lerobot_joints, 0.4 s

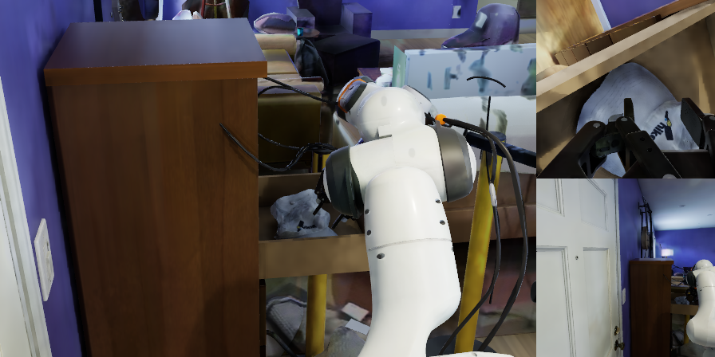R joints -74 41 -20 -74 46 99 -5, 694 160 2, -14 53 -84, 18 84 51, 48. Camera -639 126 749, 89 11 -44, 12 -99 0
{"j1.pos": -74.3, "j2.pos": 40.7, "j3.pos": -19.9, "j4.pos": -74.3, "j5.pos": 46.1, "j6.pos": 98.5, "j7.pos": -5.4, "grip.pos": 55}

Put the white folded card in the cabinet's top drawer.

{"j1.pos": -73.9, "j2.pos": 44.7, "j3.pos": -16.2, "j4.pos": -62.9, "j5.pos": 46.6, "j6.pos": 93.8, "j7.pos": -9.3, "grip.pos": 49}
